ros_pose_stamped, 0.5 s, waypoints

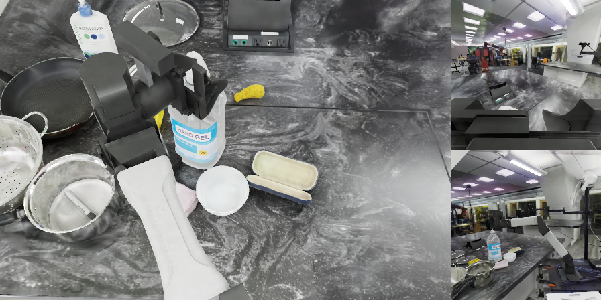R 554 -183 309, 32 -95 0, -95 -32 1, 71. Camera 152 1 757, 47 -26 -84, -47 -88 1
pose: {position: {x: 0.5543, y: -0.1825, z: 0.3089}, orientation: {x: 0.575, y: -0.411, z: 0.572, w: 0.416}}
gripper: {position: 0.0712}

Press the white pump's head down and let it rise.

pose: {position: {x: 0.5545, y: -0.1822, z: 0.2726}, orientation: {x: 0.607, y: -0.390, z: 0.540, w: 0.434}}
gripper: {position: 0.0717}
